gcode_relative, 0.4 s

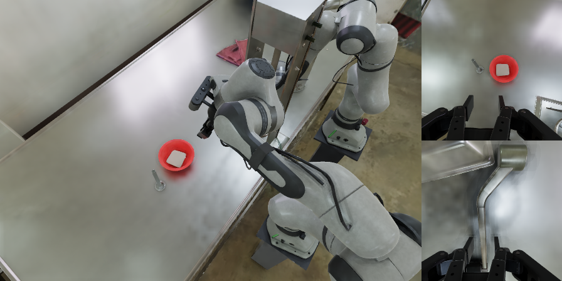R 418 -256 20, -6 -25 -97, 96 -27 1, 36. L 399 322 455, 42 14 -90, 19 -98 -7, 44. Camera 86 706 1198, 31 -42 -85, -81 -58 -1

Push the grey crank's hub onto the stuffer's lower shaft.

T2 G91 G1 X-22.0 Y-15.2 Z46.0 A-2.9 B4.9 C-6.7 S44.5
